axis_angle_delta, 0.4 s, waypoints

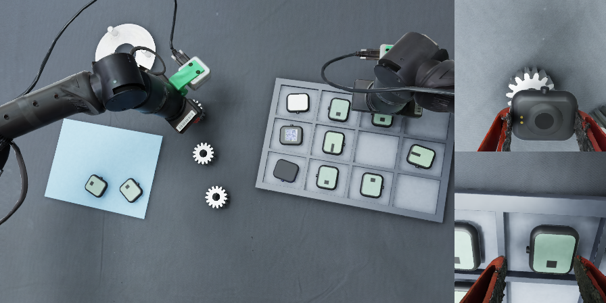R 488 -316 42, 0 3 -100, -16 -99 -3, 46. L 503 32 57, 7 -13 -99, -73 -68 4, 43. Camera 298 -215 852, 15 21 -97, 0 -98 -21

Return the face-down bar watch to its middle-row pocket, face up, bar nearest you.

right position: -1.2 5.9 4.8; rotation: 0.66 -0.19 0.72 33.6; gripper: 5.4
left position: -1.5 -0.5 4.6; rotation: -0.83 0.49 0.24 28.0; gripper: 2.9
